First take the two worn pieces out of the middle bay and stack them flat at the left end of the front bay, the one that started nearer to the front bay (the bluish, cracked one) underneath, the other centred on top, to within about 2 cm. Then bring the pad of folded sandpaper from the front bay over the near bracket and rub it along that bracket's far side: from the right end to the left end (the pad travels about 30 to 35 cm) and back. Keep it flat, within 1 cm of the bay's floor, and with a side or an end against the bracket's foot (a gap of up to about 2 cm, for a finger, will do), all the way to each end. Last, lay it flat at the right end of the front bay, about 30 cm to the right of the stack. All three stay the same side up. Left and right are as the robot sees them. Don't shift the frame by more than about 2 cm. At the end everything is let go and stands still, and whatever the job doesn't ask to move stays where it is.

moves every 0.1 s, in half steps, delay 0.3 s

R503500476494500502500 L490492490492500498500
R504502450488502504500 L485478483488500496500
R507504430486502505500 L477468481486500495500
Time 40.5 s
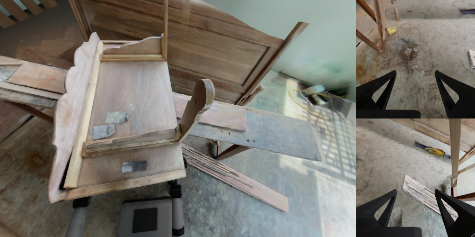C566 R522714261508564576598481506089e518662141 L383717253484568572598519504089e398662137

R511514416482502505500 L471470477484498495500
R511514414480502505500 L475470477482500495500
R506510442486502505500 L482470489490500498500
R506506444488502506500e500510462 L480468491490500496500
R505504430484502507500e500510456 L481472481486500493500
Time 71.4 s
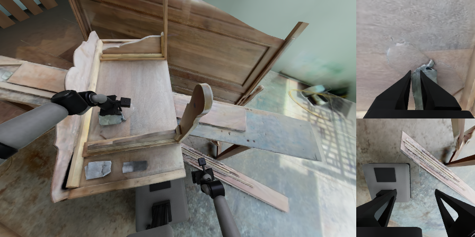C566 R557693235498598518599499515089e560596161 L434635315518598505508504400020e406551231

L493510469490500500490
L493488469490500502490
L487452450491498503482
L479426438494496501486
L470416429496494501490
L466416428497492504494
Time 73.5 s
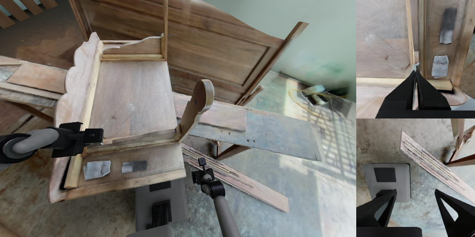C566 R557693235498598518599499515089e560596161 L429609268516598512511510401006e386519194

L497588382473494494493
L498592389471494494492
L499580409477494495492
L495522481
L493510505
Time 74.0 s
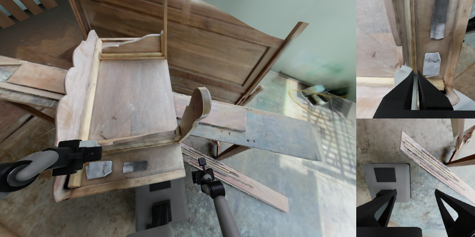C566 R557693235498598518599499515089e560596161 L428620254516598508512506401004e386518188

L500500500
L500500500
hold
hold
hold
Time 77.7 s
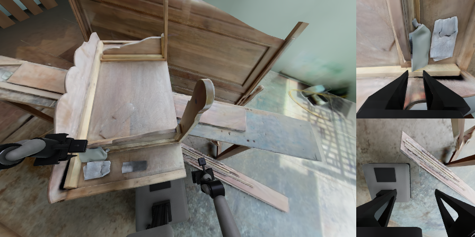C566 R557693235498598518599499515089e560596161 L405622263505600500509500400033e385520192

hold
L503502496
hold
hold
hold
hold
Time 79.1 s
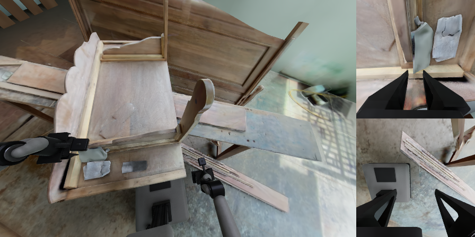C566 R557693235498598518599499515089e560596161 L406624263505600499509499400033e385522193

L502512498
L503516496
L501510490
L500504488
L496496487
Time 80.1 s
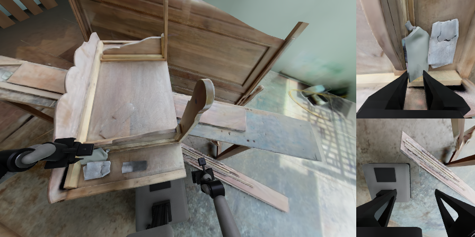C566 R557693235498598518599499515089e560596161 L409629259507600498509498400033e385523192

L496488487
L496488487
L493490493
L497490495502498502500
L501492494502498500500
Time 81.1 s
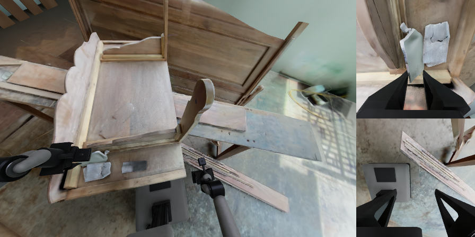C566 R557693235498598518599499515089e560596161 L410626255508600499510498401033e385520189

L514496498
L512498498
L512498500
L516498500
L518498501
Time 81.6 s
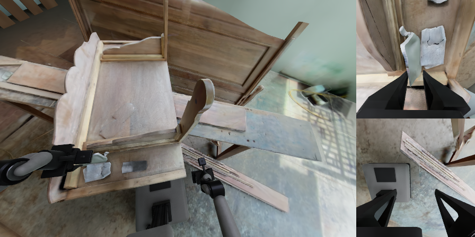C566 R557693235498598518599499515089e560596161 L412626253508600499510498401033e385520188

L518498503
L516498500
L514498500
L508498499502500498466
L504498503502500498466
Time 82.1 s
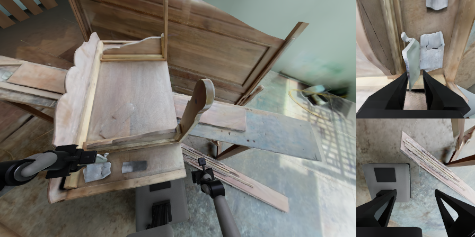C566 R557693235498598518599499515089e560596161 L416626253508600499510498401033e385521189

L500498502502500500480
L500496502502500500494
L500496502502500500495
L500498502502500502495
hold
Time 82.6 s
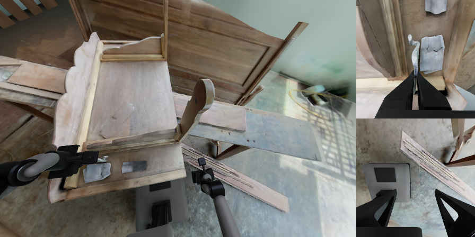C566 R557693235498598518599499515089e560596161 L417626253508600499510498401006e385521190

hold
hold
hold
hold
L502482500506500501495
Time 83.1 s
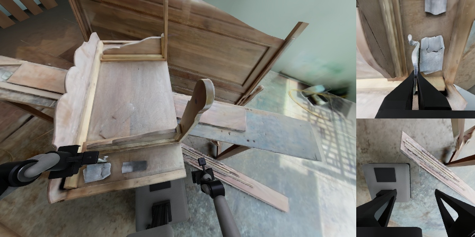C566 R557693235498598518599499515089e560596161 L417626253509600499510498401006e385520189

L505464497512500500495
L501464492516500502495
L489476490517498505495
L494490487518498503495
L494494489518498503495
L494496487518498503495
L496498485518500503495
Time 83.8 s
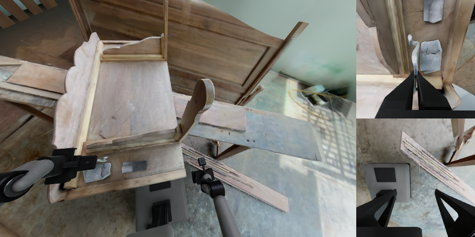C566 R557693235498598518599499515089e560596161 L420621252508599511509511401006e386517184

L496500485518500503495
L498500486516498502495
L500500486516498502495
L498500486516500502495
L496502483516500502495e510486487
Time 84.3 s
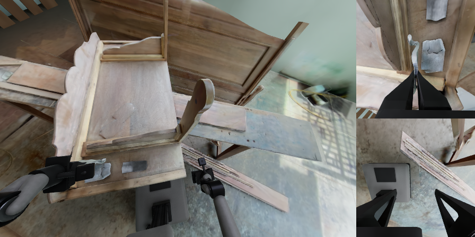C566 R557693235498598518599499515089e560596161 L420620250506596528509528404006e387514178

L494500483516498502495e510486489
L496494497520500503495
L499490508524502502495
L504504488518502501495
L500510484516500502495
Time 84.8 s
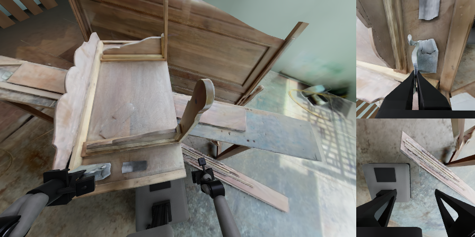C566 R557693235498598518599499515089e560596161 L419620246503590544510543410006e389513175

L496510483516498502495
L496510483516498502495
L494512483516498502495
L498512484516500502495
L500516488510500502495
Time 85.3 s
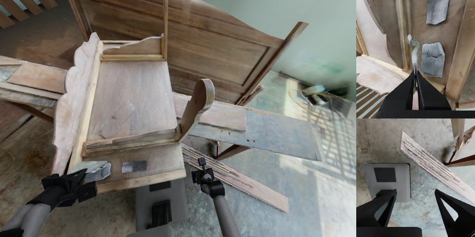C566 R557693235498598518599499515089e560596161 L422620244503581559508559419006e388515175

L500518490504500501495
L499518494504500501495
L497512495
L497506495
L496502497
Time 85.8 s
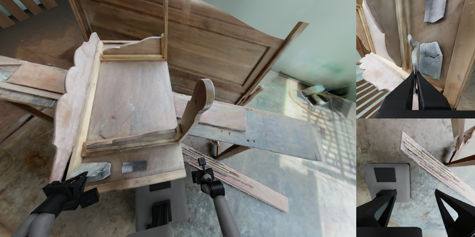C566 R557693235498598518599499515089e560596161 L422623242503575567508566425006e387518177

L496502499
L496502499
L496502497
L496502497
hold
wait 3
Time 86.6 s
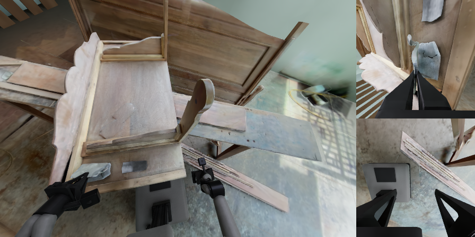C566 R557693235498598518599499515089e560596161 L422624242502575566508566425006e387519178

L503500496
L503500494
L503502494
L503500496
L504500499500500500540
L504498501500500500540
L504498501500500500540
L502498500500502500540
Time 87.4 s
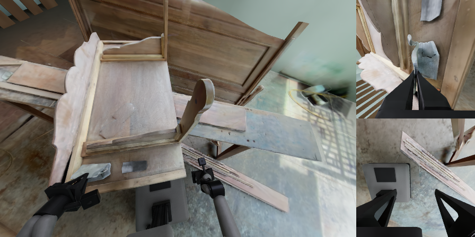C566 R557693235498598518599499515089e560596161 L421625241502575566508566425014e387519178

L504500501500502500540
L504498499500500500527
L502498500500500500510
hold
hold
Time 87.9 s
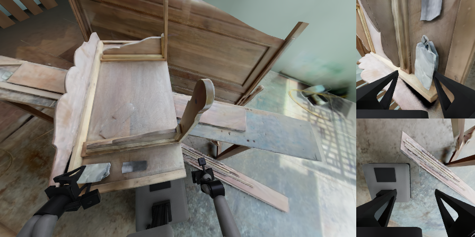C566 R557693235498598518599499515089e560596161 L422625241502575566507566425087e387519179

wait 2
L501502492
L502508484
L504502476
L502498472
L496486485494498499500
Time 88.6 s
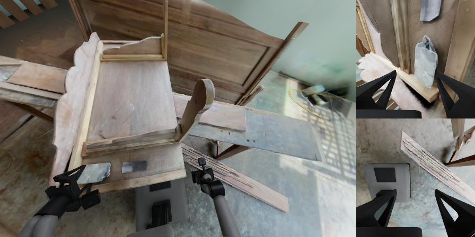C566 R557693235498598518599499515089e560596161 L422625240502575566507566425088e387519178

L495488493486498500500
L496480499476500498500
L497470506470500495500
L494470513466500495500
L496478516465498493500
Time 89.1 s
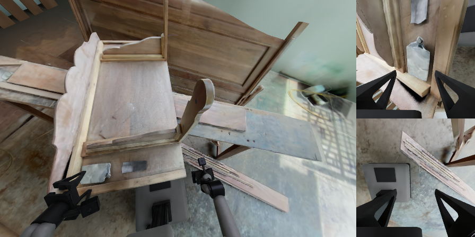C566 R557693235498598518599499515089e560596161 L423625235503582557508556418088e388516174

L504484515465498491500
L508486515465498491500
L510486516463500488500
L512486516463500488500
L508488513465500491500
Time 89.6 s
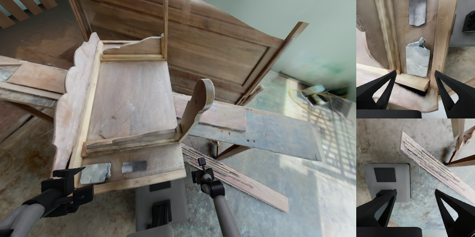C566 R557693235498598518599499515089e560596161 L423621237508595531512530405088e390511171

L510490514467500491500
L507494509481500495500e501496531
L501496504e506492515
L501494506
L502490514
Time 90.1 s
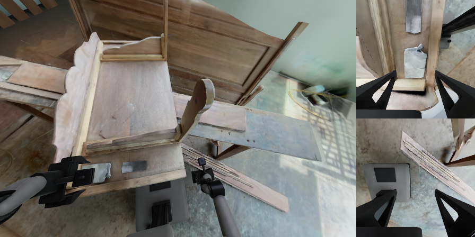C566 R557693235498598518599499515089e560596161 L425618240517599502514500401088e388512178

L503496505
L503496505
L504496503
L502498502
hold
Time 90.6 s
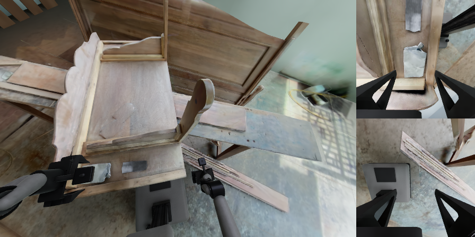C566 R557693235498598518599499515089e560596161 L425618240516599500514498401088e388511180

L521500505
L542504506
L566506508500504500493
L573508509500504500493
L576510507
L574510507498504498495
L574512507498504498495e511528572
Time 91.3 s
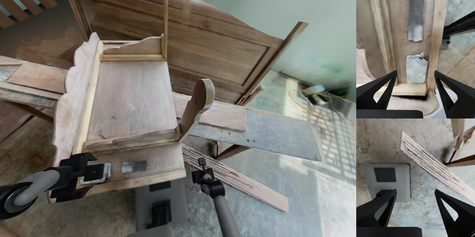C566 R557693235498598518599499515089e560596161 L433619243516599502513500401084e388514186

L574512507e517526575
L568510508500504502494
L557508509500502502494
L551506508
L541510498
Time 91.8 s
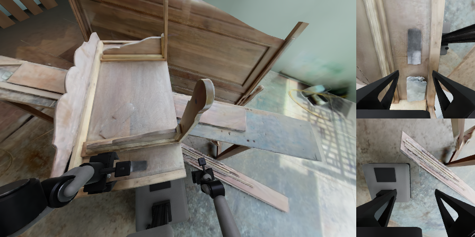C566 R557693235498598518599499515089e560596161 L452621245518598501511499401075e389522202

L526508500498502502500
L516514500e515506524
L508520499e513502520
L504518499
L506514499
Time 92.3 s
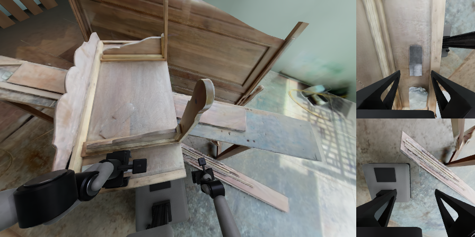C566 R557693235498598518599499515089e560596161 L463622247518598501509499400070e393529212

L504516499
L504516499
L507516497
L503512496
L499508496
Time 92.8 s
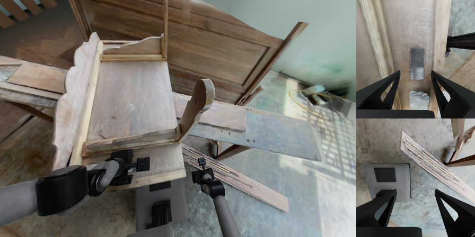C566 R557693235498598518599499515089e560596161 L464626248517599501509500400070e395531216

L496504497
L496504497
L497504495
L497504495e502492502
Le502492502
hold
L500496502
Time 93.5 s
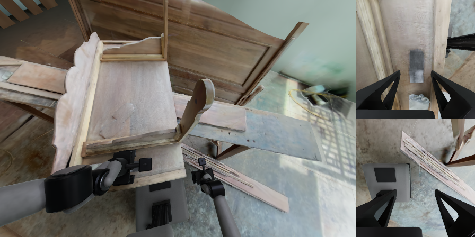C566 R557693235498598518599499515089e560596161 L466627248517599501509499400070e395533217

hold
hold
hold
hold
hold
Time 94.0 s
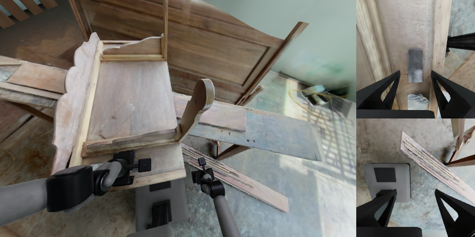C566 R557693235498598518599499515089e560596161 L465628247516599500510499400070e396533217

L496522501
L494544501500496500500
L494550499
L503546490
L505530497
L502520498
L502510500
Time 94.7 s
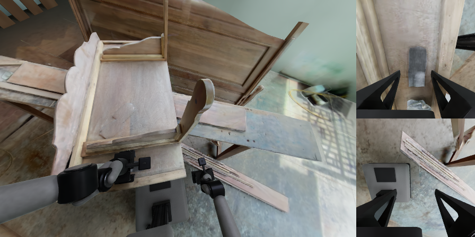C566 R557693235498598518599499515089e560596161 L464636248516599501512499401070e396536218

L502508500
L502504500500502500460
L502504498500502500460
L502502498500502500460
L500502498500500500460
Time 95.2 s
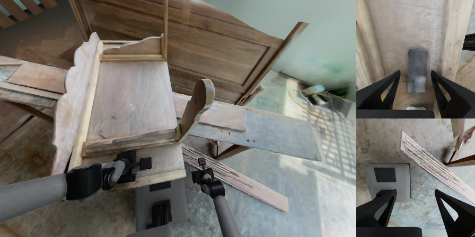C566 R557693235498598518599499515089e560596161 L464638248516599501512499401056e397539219

L500502498500500500460
L500502498500500500460
L500480498
L502458500
L505420505
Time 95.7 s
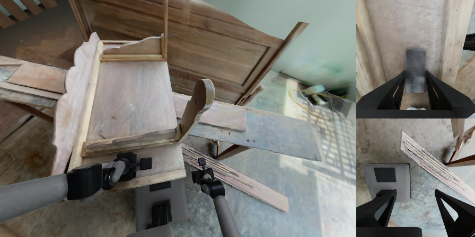C566 R557693235498598518599499515089e560596161 L464638248516599501511499401044e396538219

L496396512
L500380526
L500380526
L501388535500496502490
L499394546
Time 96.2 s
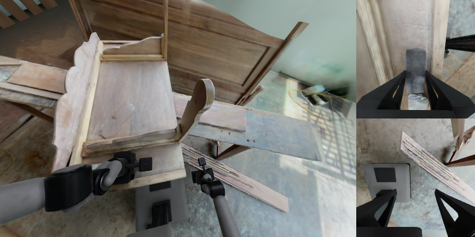C566 R557693235498598518599499515089e560596161 L467623248518598500510498401044e396530217

L498418554
L493440558
L492464564500496500490e519468511
L498474566e521480519
L501482571
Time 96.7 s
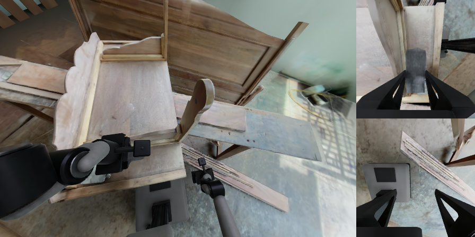C566 R557693235498598518599499515089e560596161 L467599259517599500512498401044e397516216

L504492569
L508502570
L514508567
L525520560500500500490
L535530552
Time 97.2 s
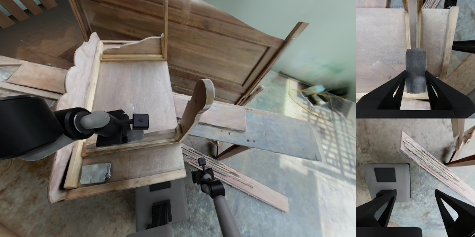C566 R557693235498598518599499515089e560596161 L465596276517599501514498401044e402514222

L544538541
L547540535500500498490
L553546526
L553548522
L552546518
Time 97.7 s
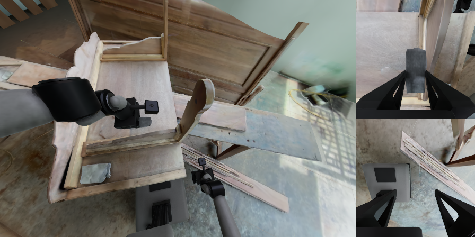C566 R557693235498598518599499515089e560596161 L471603290516599501514498401044e411521232

L552546518
L552548518500498500490
L552546514
L553546512
L552546514
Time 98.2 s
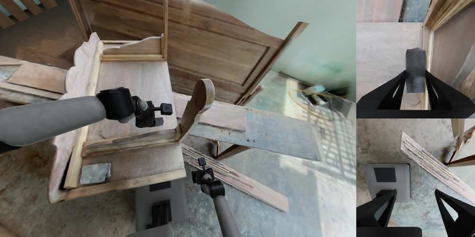C566 R557693235498598518599499515089e560596161 L485617296517599500514498401044e422533241

L549544513
L533528507e527532506
L520526503502498498490e516528502
L510528503
L508530501
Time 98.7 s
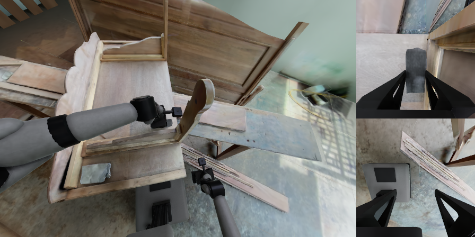C566 R557693235498598518599499515089e560596161 L494628299516599501515498401044e432542245

L508522503
L508516503
L506514503
L504514501
L504514503
